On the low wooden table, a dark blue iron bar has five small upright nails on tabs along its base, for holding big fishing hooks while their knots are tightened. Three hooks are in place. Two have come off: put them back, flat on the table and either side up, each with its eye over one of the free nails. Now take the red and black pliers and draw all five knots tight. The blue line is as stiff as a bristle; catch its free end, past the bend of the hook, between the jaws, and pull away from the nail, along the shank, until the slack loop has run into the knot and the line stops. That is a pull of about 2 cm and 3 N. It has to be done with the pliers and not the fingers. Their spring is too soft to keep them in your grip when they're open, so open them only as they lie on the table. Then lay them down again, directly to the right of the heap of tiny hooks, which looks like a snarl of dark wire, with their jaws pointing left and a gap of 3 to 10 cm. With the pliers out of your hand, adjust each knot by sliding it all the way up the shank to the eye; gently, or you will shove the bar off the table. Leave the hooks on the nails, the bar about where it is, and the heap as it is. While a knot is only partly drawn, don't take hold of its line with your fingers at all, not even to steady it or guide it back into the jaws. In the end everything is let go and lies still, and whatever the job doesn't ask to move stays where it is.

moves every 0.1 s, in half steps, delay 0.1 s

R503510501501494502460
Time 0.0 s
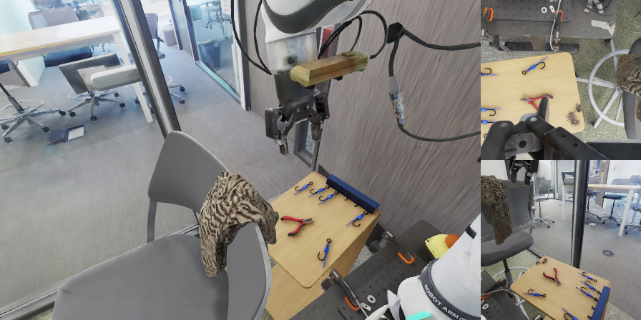C541 R521586351512595470414495449087e600505291

R506520500501488504460
R515552501502472512460
R523580500504458518460
R540622499506436523468
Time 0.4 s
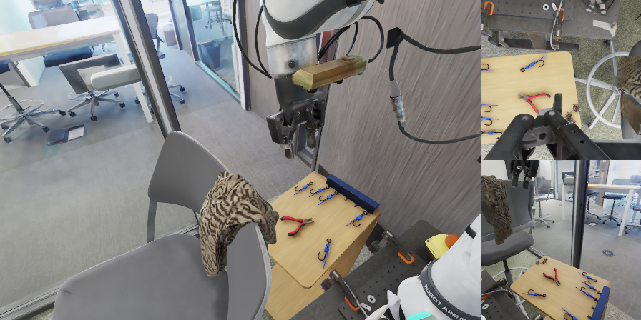C541 R521589352511595471418492443058e601505291

R554648498508418529478
R568674495511402532489
R576688493512390534500
R580696491514384533500
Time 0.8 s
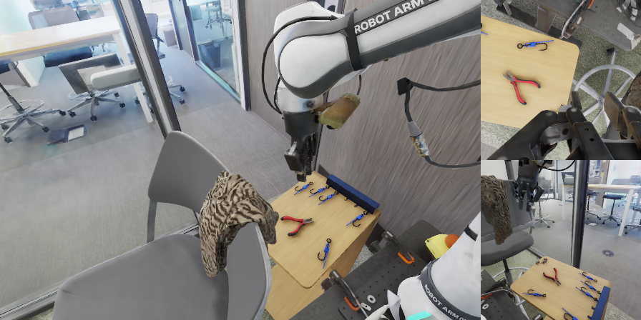C541 R526611353509597476449484416031e603506291

R579696489516380533500
R575696491517380530500
R571696492516378528500
R568698493516378522500
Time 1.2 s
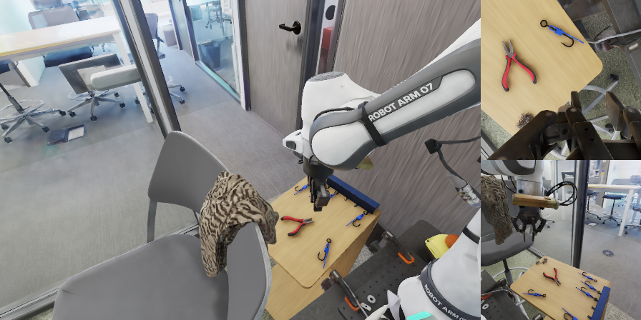C541 R537641352503599487507487401031e603506295

R566702496517376517500
R561692498515384512500
R556686504513392508500e307572699
R549664508512406504500e339592707
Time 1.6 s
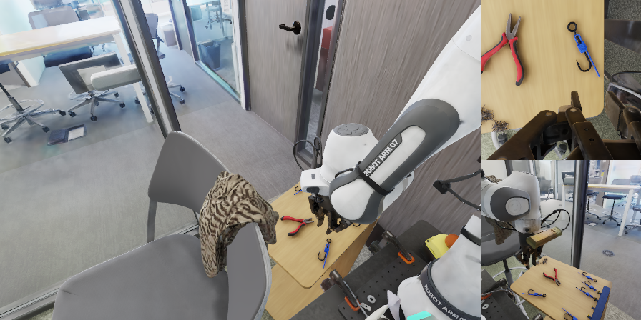C541 R545667351497600495559497419031e589507310

R545654508510414503500e379610718
R532632501503436501500e420610700
R515608499498458501500
R495574504497478503500
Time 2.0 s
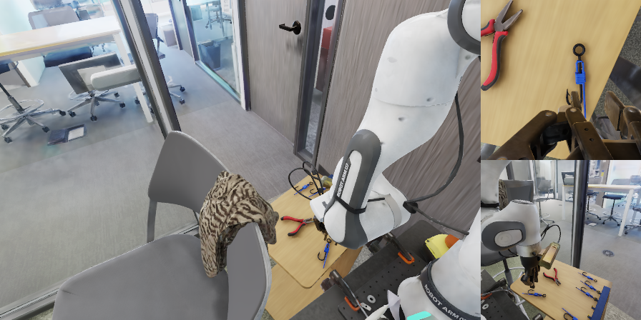C541 R553686351498600499585501448031e572517333

R486548509499488503500
R487524511501494502500
R491510512
R493502511
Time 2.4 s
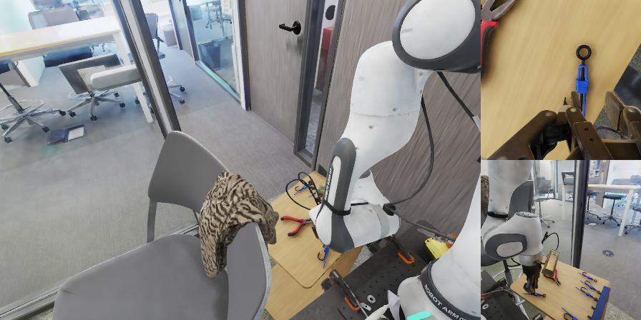C541 R553694350498600497588500453031e568525345

R495498510
R496498508
R496498508
R498498507
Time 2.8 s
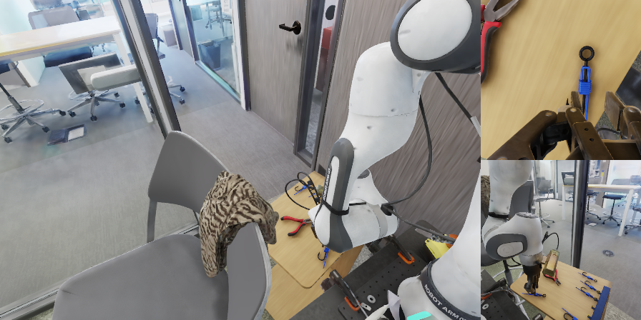C541 R552694351498600498589501454031e568526345

R499500504
hold
hold
hold
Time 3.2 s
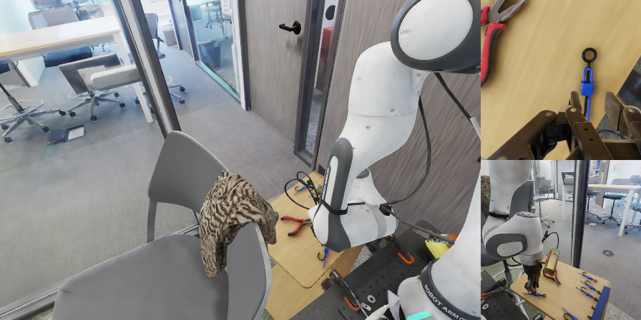C541 R552693351498600498589501454031e568526345

hold
hold
hold
hold
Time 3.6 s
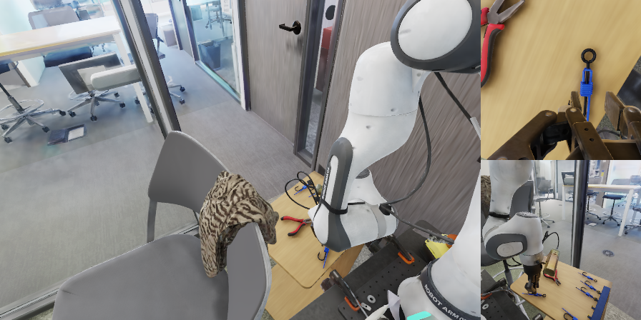C541 R552694352497600498589501454031e568526345

hold
R499504503
R500510506
R503514508
R502518506
R503522503
R503520503
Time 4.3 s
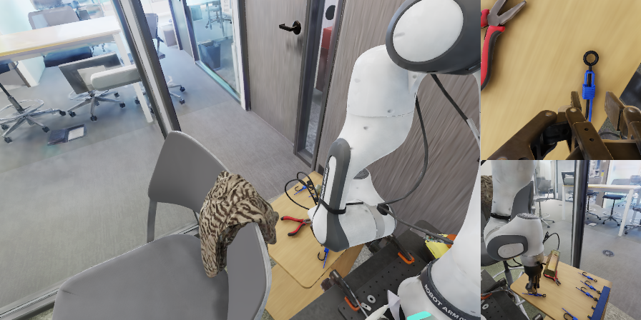C541 R552695352497600498589502454031e568528347

R503520501
R503518501
R501518502
R501516504
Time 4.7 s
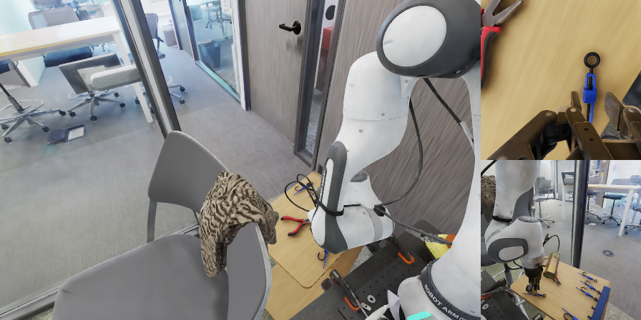C541 R552697352497600498589502454031e567530350

R501516504
R503516503e503520522
R503518503e503522522
R503518503
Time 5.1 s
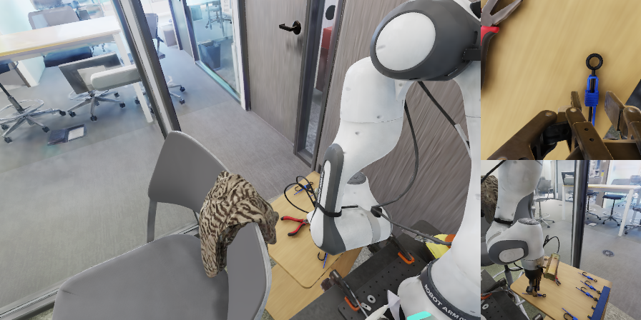C541 R552699352497600498589502454031e566533352

R501518502
R500516500
R499516498
R499516498
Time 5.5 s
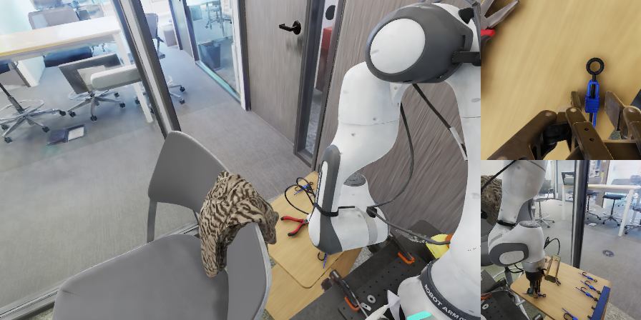C541 R552702352497600498589502454031e566535355

R500516500
R500500500
hold
R500498500
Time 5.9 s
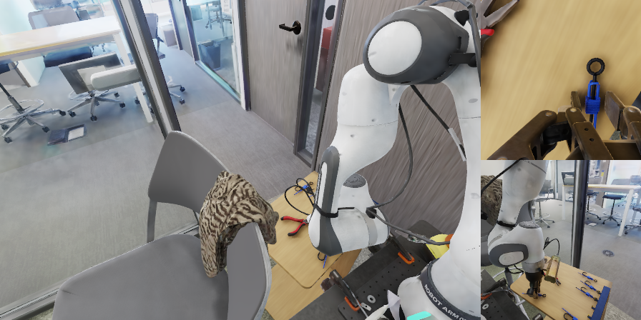C541 R552702352497600499589502454031e566536355

hold
R500498500500500500469
R500496500500500500469
R502496499500500500473
R505498496497500499483
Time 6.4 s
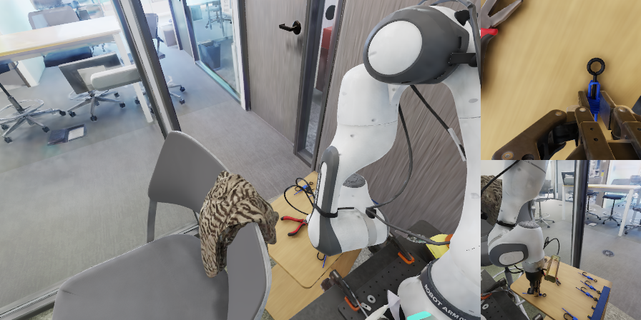C541 R551702353497600499589502455016e566536355

R505486496497500499486
R505474496498500501486
R508458499498502501486
R510440503
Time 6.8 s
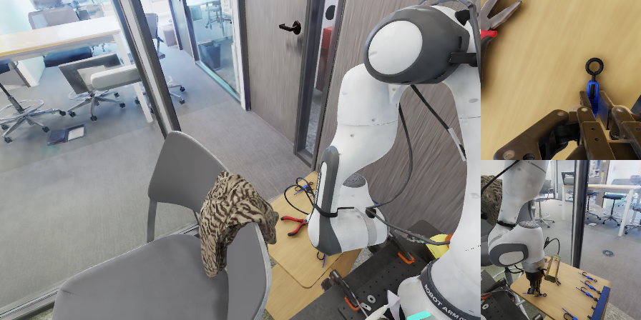C541 R552702353497600499589502454014e567535355

R528442526497512499490
R545448550497522499490
R571464581497536499490
R592476606496546499490
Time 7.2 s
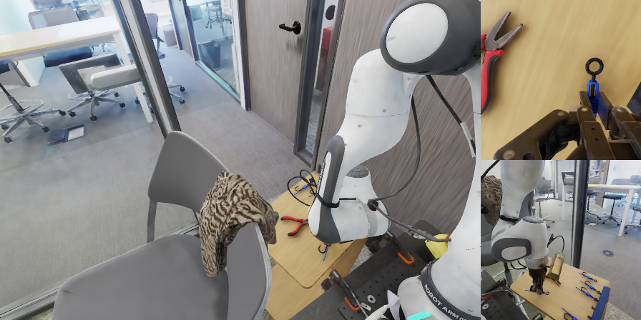C541 R555697358497600499585502448014e571530352

R602488623496552501490
R603492636496556501490
R600496634496552501490
R596498629496548501490
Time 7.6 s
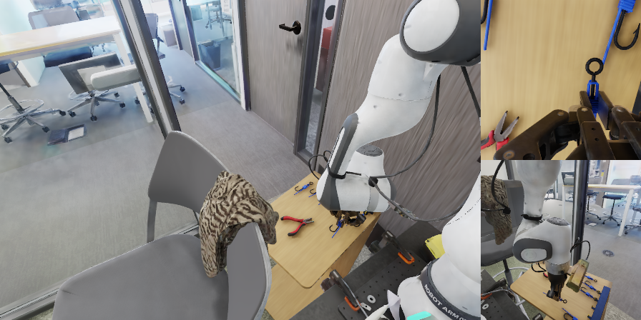C541 R571696375498600499569501427014e581528353

R573502599497536503490
R554510574497524503490e530514519
R529520541496514501490
R513528519496506501490
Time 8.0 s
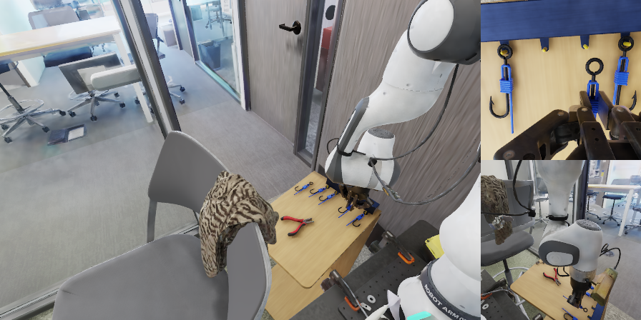C541 R584696391497600500554502416014e587528355

R500528506
R495522504
R493514505
R492508507
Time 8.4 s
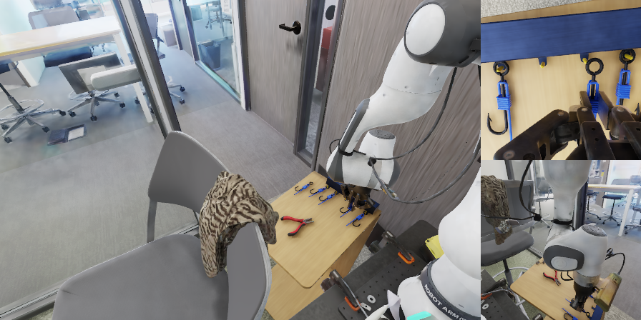C541 R586699391497600498552500415014e588531357

R492504507
R494502506
R493502505
R495502504
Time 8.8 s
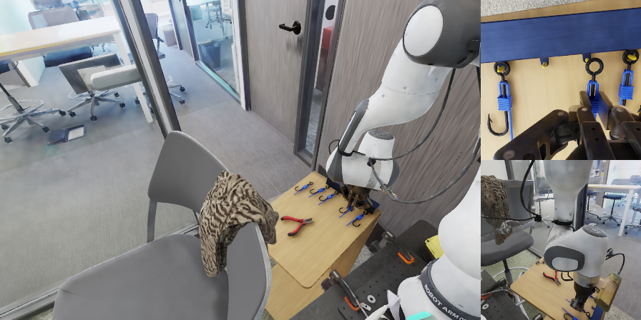C541 R586699392496600498553500415014e588532358

R496502501
hold
hold
hold
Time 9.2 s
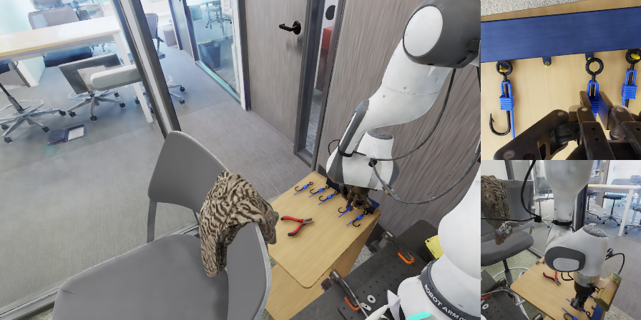C541 R585700392496600498553500415014e588532358

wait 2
R501504502
R502508506
R502508506
R501508504
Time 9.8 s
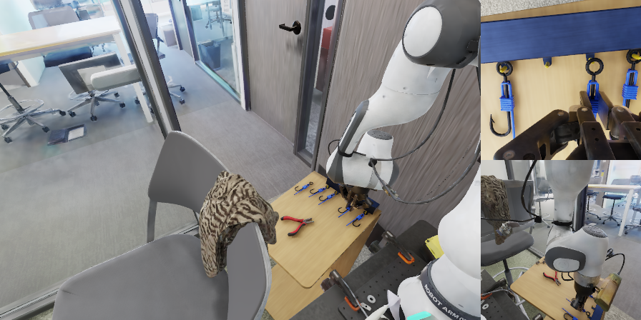C541 R585700392496600498552500415014e589532359

R501504502
hold
hold
hold
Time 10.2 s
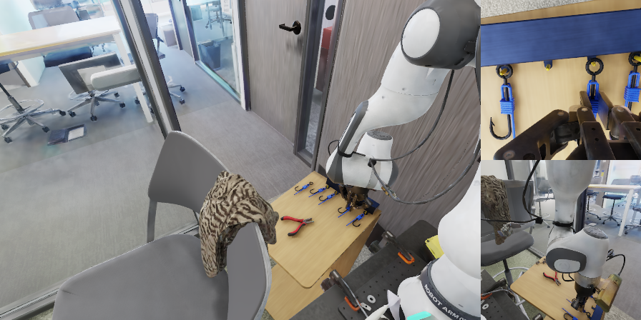C541 R585701393496600498552500415014e589533359

R500504500
R502506499
R502512499
R503516501
R503516501
R503516503
R503510503
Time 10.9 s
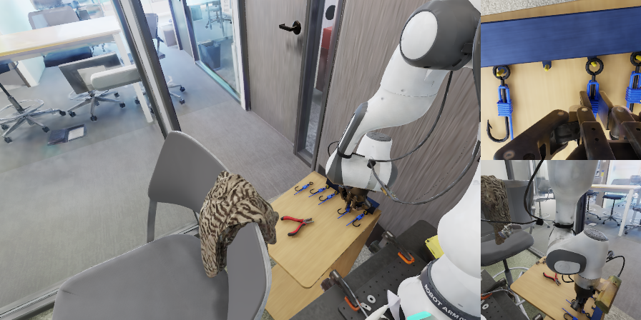C541 R585702392496600497552500415014e589534360

R501506504
R501504504
hold
hold
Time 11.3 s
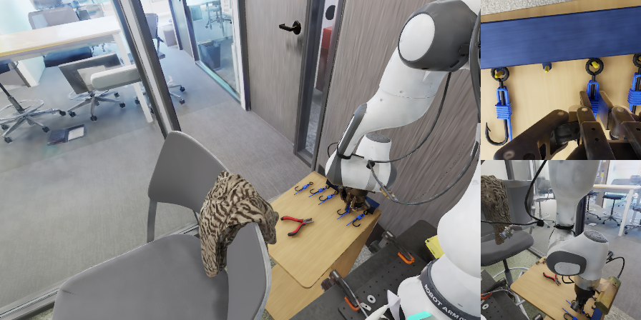C541 R585703393496600497552500415014e589535361

hold
hold
hold
hold
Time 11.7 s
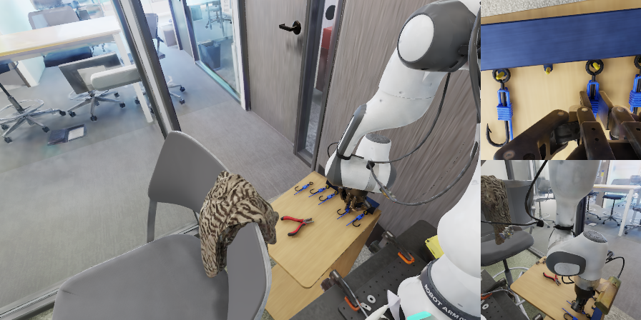C541 R585704393496600498552500415014e589535362

hold
hold
R499498498500500500514
R499498498500500500512
R499486498500500500512
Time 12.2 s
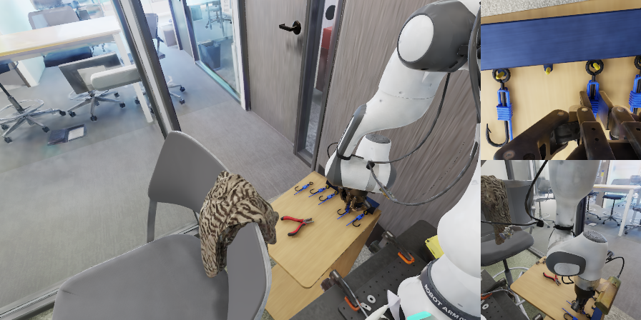C541 R585704393496600498552500415019e589536362

R499474498
R501456497
R501440497
R491440503
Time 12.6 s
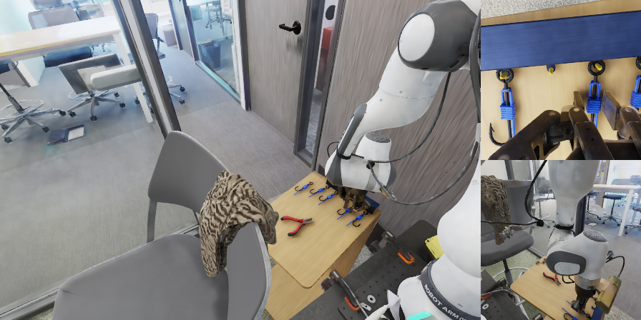C541 R585703394496600499553501415027e589535361

R477446506
R443458531496498501505
R415470553496500499505
R388478579
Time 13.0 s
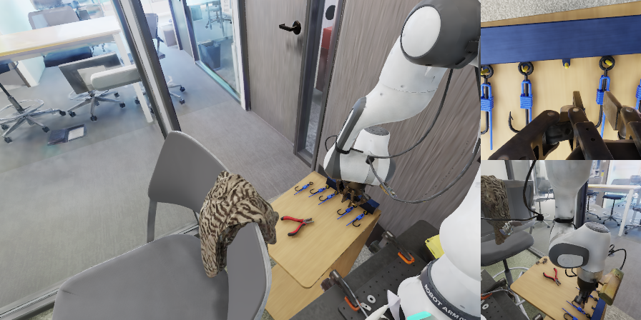C541 R582697398496600500554502416030e585531357

R373484597496502499500
R370490607e422530502
R373500610495500498500e430542512
R396510598495502498500
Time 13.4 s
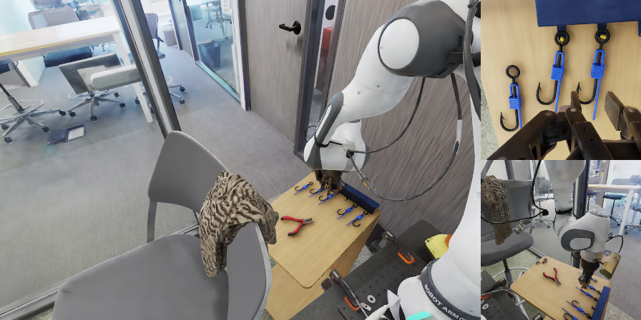C541 R562694412495600500556503417032e575532355

R414516587494502496500
R445526560494504496500
R466534537494504496500
R484532516496504495500
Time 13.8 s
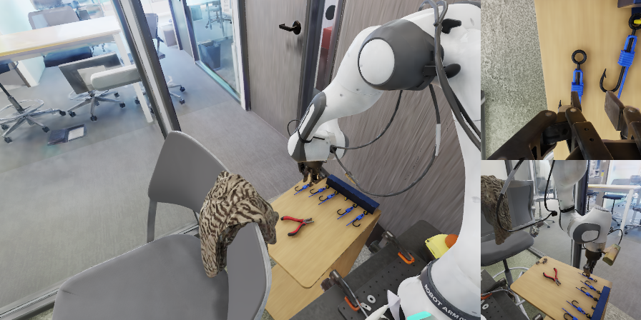C541 R550695424494600500556503417032e569538358

R493524505496504495500
R496512499496504495500
R494504502497504497500
R494498502
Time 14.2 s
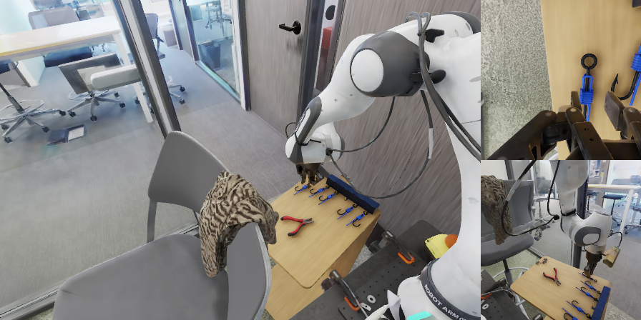C541 R549699425495600499556502417032e568541360

R496496499
R496498499
R497498497
R497498497
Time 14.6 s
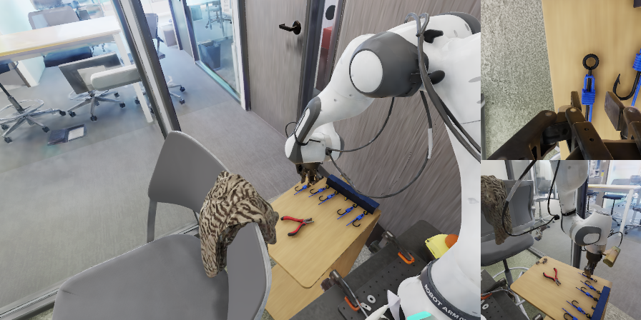C541 R549698426495600499555502417032e567541360

hold
hold
hold
hold
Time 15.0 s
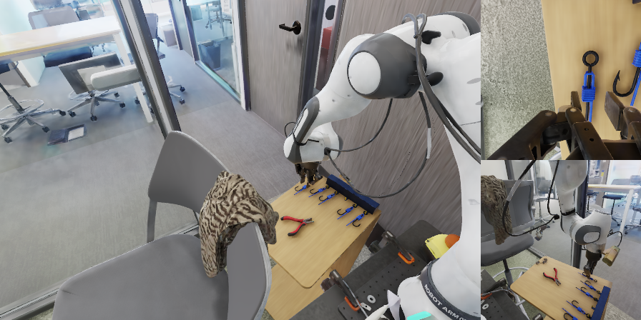C541 R548698425496600498555501416032e566541359

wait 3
R498506501
R499512503
R498516505
R498518505
R498516505
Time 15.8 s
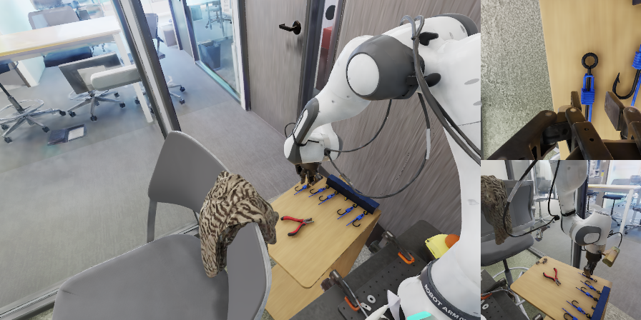C541 R549699425496600498555500416032e566542360

R497516503
R495514504
R495514504
R495516504
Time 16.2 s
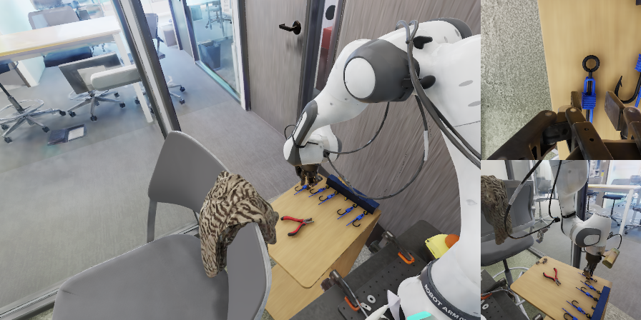C541 R549702425497600497555499416032e565544361

R495516504
R493516505
R493516505
R493516505
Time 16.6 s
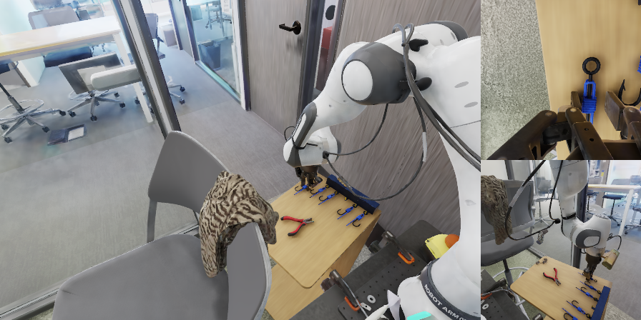C541 R549703425497600497555499417032e565545361

R493520505
R493524505
R500500500500500500500
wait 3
R500500500500500500469
R500498500500500500469
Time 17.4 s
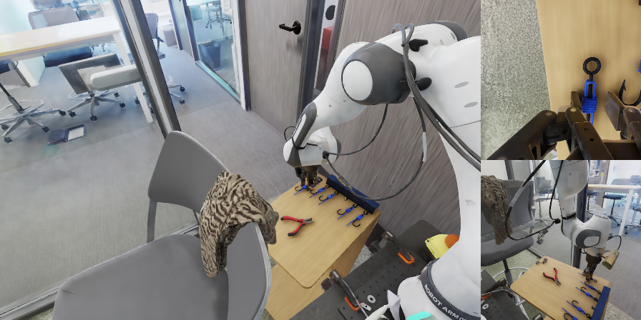C541 R549703425497600497555499417030e565545361

R499498498500500500473
R501500497500500500483
R501488497500500500486
R501476497501500502486
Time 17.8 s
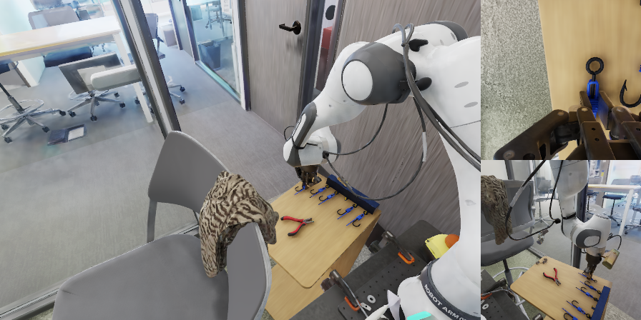C541 R549703425497600497555499417014e565545361

R505460496501500502486
R508442493
R530442466
R550448436501502502490
R576462401
